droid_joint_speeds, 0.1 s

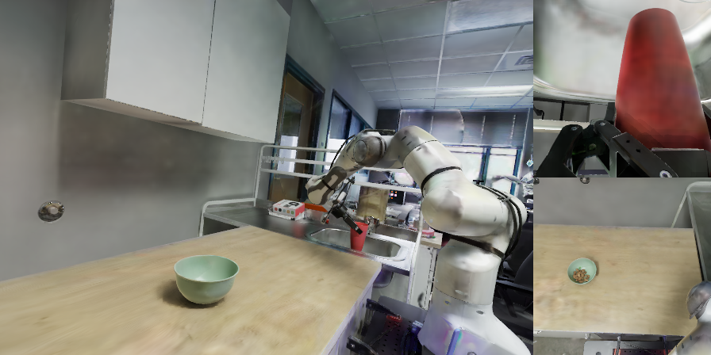R joints -38 50 -6 -74 -39 93 131, 340 -565 58, -75 -25 -61, 33 -95 -1, 77. Camera 107 754 331, 52 -85 -5, -85 -52 12

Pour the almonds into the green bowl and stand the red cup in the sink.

[-0.12, 0.00, -0.08, -0.29, -0.08, 0.36, 0.06, 0.58]
